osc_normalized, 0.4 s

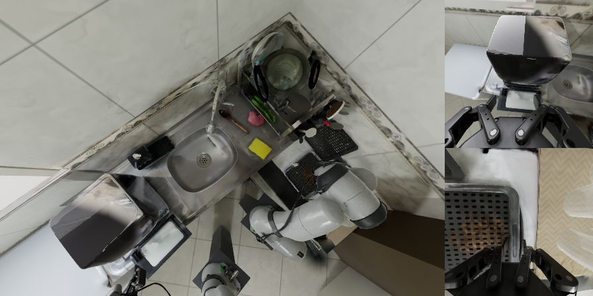R -201 -612 35, -11 4 -99, -97 20 11, 41. L 352 269 543, 51 3 -86, 1 -100 -3, 90. Camera 325 -225 1315, 11 -12 -99, -75 -66 0

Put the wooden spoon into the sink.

[0.012, 0.005, 0.150, 0.000, 0.000, 0.000, 0.09, 0.000, 0.000, 0.000, 0.000, 0.000, 0.000, -1.00]
